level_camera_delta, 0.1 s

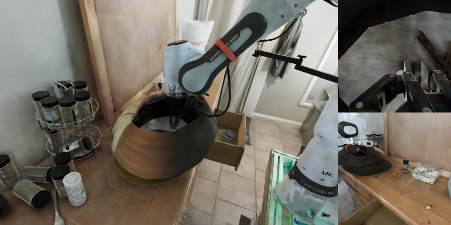R 56 474 622, 7 100 -2, -18 -1 -98, 21. Camera 789, 3 53 85, 100 -6 0

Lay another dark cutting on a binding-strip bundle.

R502511501502501501501
